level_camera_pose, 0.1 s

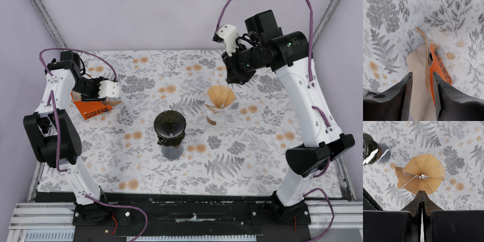R 132 624 498, -51 77 39, 62 1 79, 0. L -328 819 575, 42 87 27, -9 34 -94, 28. Camera 953, -2 87 49, 100 2 0
R533656374449577539562501579000 L418705394542587527491534406028

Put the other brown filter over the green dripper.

R533656375 L420714395543587524493530405029
